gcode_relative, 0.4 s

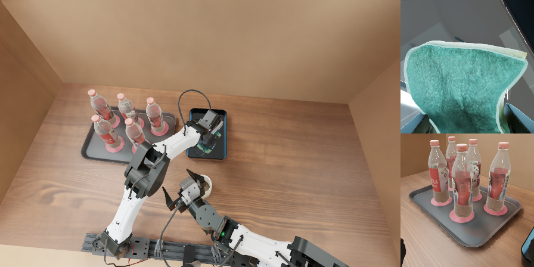R 214 62 198, 72 68 -12, 68 -73 0, 97. L 469 -41 29, 35 -20 -92, -49 -87 0, 55. Camera 26 -20 895, 48 2 -88, 8 -100 2

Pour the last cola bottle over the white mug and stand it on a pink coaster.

T1 G91 G1 X0.0 Y0.0 Z0.0 A0.0 B0.0 C0.0 S98.1
T2 G91 G1 X0.4 Y-0.5 Z2.6 A-0.4 B-0.2 C0.3 S30.2
